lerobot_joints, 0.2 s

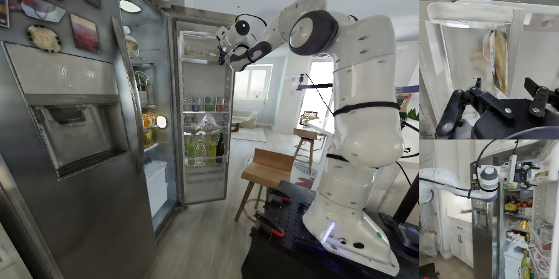R joints -4 14 -29 -80 -49 174 -37, 731 -368 1479, 78 -62 -9, -8 5 -100, 88. Camera 133 544 1203, 55 -77 -31, -81 -59 3
{"j1.pos": -4.0, "j2.pos": 13.9, "j3.pos": -29.2, "j4.pos": -79.6, "j5.pos": -48.9, "j6.pos": 174.2, "j7.pos": -37.2, "grip.pos": 100}

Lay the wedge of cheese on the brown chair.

{"j1.pos": -3.3, "j2.pos": 13.0, "j3.pos": -30.1, "j4.pos": -79.9, "j5.pos": -50.1, "j6.pos": 174.1, "j7.pos": -36.2, "grip.pos": 100}
